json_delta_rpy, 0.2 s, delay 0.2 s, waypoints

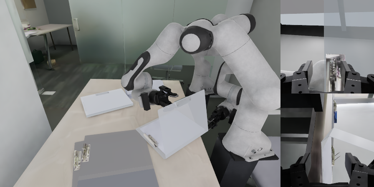R 85 139 18, 79 61 -9, 7 6 100, 48. L 322 216 227, -54 77 34, -20 28 -94, 40. Camera 508 851 636, -3 -86 -50, -100 4 0

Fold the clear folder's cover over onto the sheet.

{"right": {"position": {"x": -0.9, "y": -0.3, "z": -0.8}, "rotation": {"roll": -0.1, "pitch": 0.0, "yaw": 0.0}}, "left": {"position": {"x": 25.7, "y": 5.8, "z": -7.0}, "rotation": {"roll": -6.7, "pitch": -4.7, "yaw": 0.3}}}
